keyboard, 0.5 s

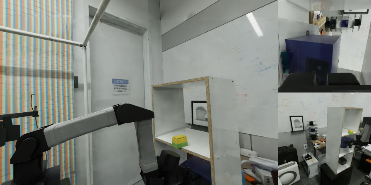R 242 370 518, 71 32 62, 23 -95 22, 0. Camera 236, 0 -4 100, 100 4 0

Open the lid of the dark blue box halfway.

> d5 r6 w2 l1
